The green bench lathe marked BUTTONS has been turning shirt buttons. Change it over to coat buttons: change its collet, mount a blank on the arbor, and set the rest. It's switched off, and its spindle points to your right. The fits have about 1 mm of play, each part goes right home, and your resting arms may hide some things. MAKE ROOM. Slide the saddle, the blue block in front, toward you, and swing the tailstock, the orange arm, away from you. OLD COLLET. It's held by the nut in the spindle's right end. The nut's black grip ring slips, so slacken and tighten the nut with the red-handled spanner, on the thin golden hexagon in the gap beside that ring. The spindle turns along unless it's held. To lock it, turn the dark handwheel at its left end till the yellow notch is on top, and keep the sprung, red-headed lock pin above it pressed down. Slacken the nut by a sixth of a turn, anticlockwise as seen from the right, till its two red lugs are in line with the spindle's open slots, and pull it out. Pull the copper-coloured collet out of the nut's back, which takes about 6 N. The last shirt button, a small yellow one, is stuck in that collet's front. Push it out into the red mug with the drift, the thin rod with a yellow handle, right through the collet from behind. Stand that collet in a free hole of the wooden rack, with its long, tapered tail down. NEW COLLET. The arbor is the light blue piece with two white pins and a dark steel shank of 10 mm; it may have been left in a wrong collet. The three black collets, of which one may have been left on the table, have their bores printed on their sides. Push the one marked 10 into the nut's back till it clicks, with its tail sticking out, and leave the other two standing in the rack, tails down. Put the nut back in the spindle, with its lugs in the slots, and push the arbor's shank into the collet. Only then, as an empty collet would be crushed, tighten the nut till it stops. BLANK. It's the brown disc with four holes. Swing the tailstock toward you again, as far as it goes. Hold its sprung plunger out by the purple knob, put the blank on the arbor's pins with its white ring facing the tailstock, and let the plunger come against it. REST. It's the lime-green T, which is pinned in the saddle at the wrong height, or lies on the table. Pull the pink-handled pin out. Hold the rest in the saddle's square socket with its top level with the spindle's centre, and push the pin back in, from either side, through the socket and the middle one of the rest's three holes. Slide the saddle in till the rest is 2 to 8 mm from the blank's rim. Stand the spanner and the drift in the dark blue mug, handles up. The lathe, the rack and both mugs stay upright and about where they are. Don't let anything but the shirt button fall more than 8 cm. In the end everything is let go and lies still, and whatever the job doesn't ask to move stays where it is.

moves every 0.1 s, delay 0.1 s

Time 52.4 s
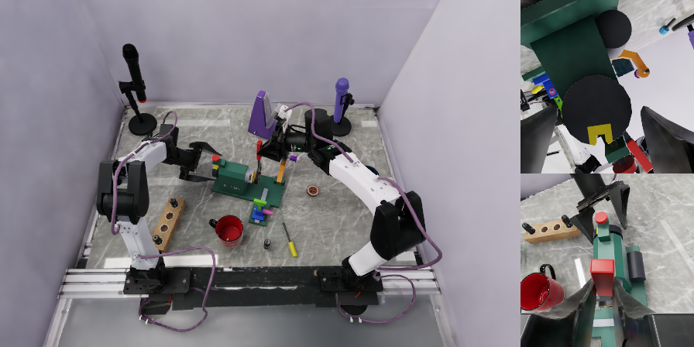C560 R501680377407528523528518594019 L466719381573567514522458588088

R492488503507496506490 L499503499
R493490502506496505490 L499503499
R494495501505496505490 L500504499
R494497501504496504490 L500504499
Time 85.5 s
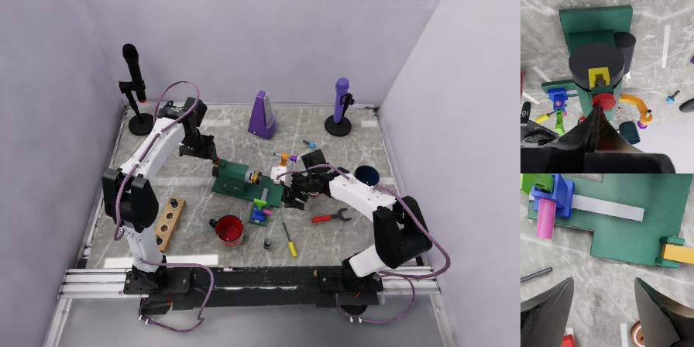C560 R524725359432572513508489599065 L464703379513598512523485596000

R468473523510503524500 L498507501
R470476522509503522500 L498507501
R472481519508502521500 L498507500
R479483516507502516500 L498507501
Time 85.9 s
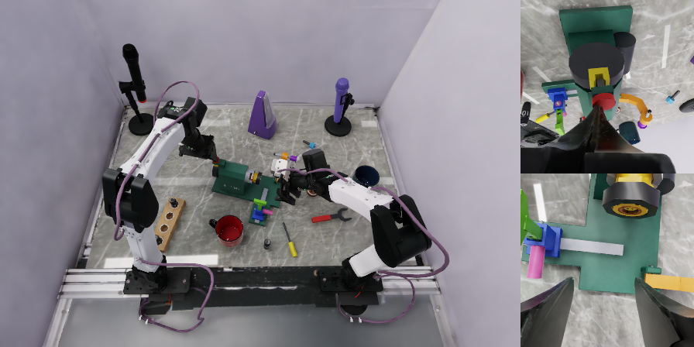C560 R517721364421558520516488598065 L464703379513598512523485596000

R480480514508501515500 L498507501
R482479513508501514500 L498507501
R482481511508501513500 L498507501
R483484510507500512500 L498507501
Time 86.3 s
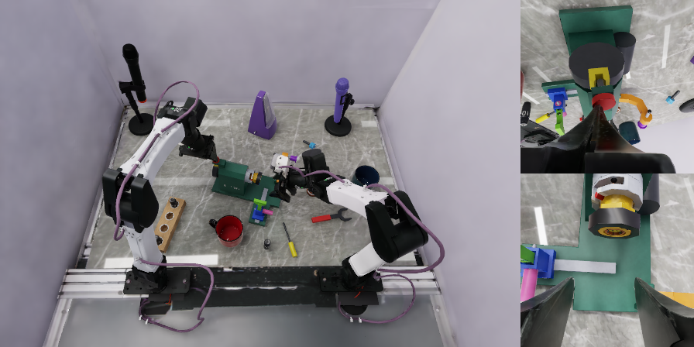C560 R513720367416548523521489597065 L464703379513598512523485596000

R483484509507500511500 L498507501
R483483509508500511500 L498507501
R484484508508500511500 L498507501
R487485506508499509500 L498507501
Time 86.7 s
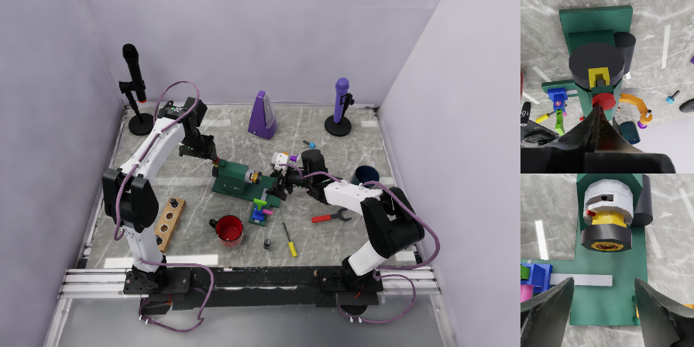C560 R510719369413542525524490597065 L464703379513598512523485596000

R490485505507499507500 L498507501
R492485504507499506500 L498507501
R493486503507499505500 L498507501
R494487502507499504500 L498507501
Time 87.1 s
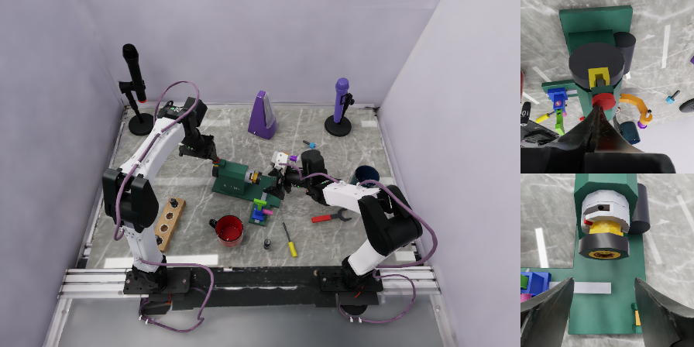C560 R509719370412539526525490596065 L464703379513598512523485596000

R494489502507499503500 L498508501
R495489501506499503500 L498507501
R496490502505499502500 L498507501
R498492502504500502500 L498507501
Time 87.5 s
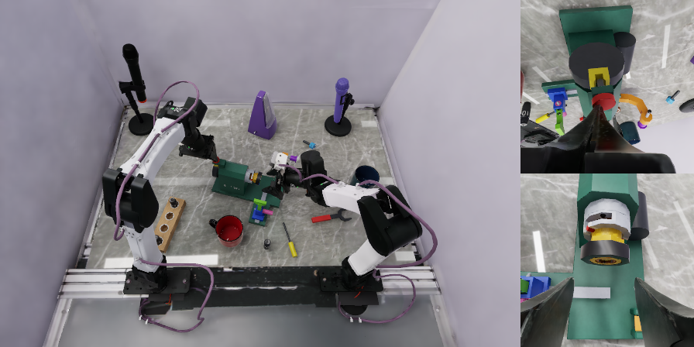C560 R507717370411536527524488596065 L464703379513598512523485596000

R500494502 L498507501
R500495501 L498507501
R500497500 L498507501
R500497500 L498507501
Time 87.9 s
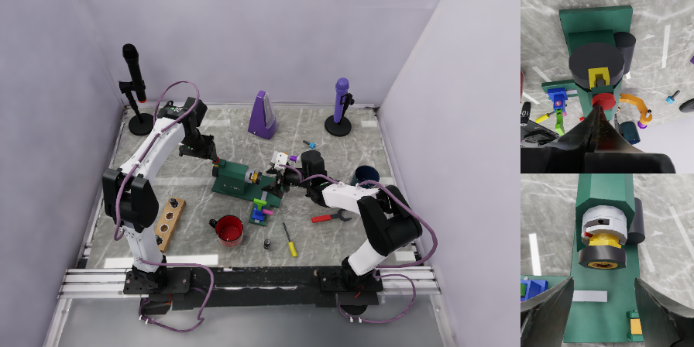C560 R507716370410534528524486596065 L464703379513598512523485596000

R501498500 L498507501
L498507501
L498507501
L498507501
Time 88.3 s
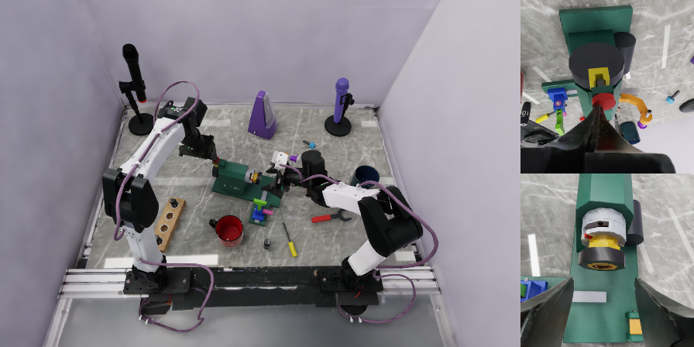C560 R507715370410534528524485596065 L464703379513598512523485596000

L498507501
L498507501
R495502501500500504500 L498507501
R490502501500500507500 L498507501
R489502502501500508500 L498507501
R487504503500500506500 L498507501
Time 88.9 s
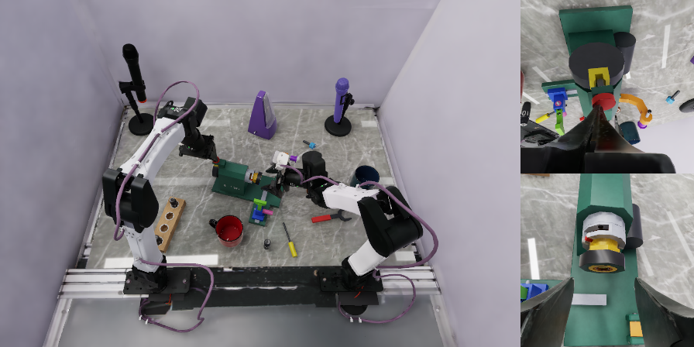C560 R506715370409530528525485596065 L464703379513598512523485596000

R488504504500500503500 L498507501
R488503505 L498507501
R488504506 L498507501
R488504508 L498507501
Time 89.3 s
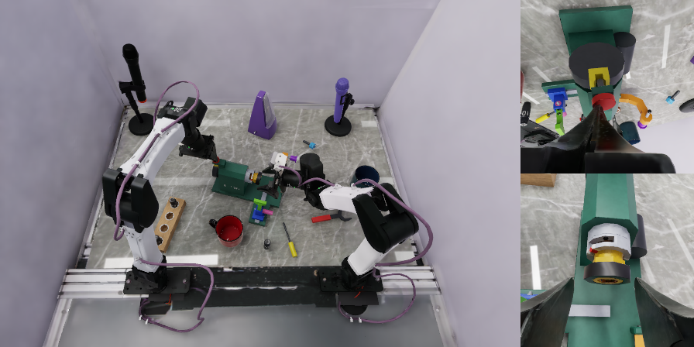C560 R503715370408527527524486596065 L464703379513598512523485596000

R489503510 L498507501
R492500512 L498507501
R493499512501503500500 L498507501
R495499512 L498507501
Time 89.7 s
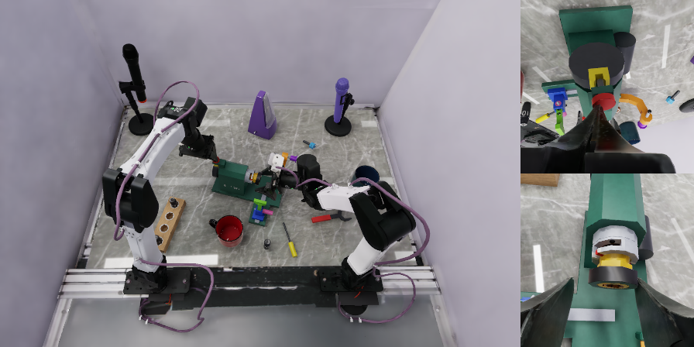C560 R501716369407528526523487596065 L464703379513598512523485596000

R495499512 L498507501
R495499512 L498507501
R495499512 L498507501
R496499510 L498507501
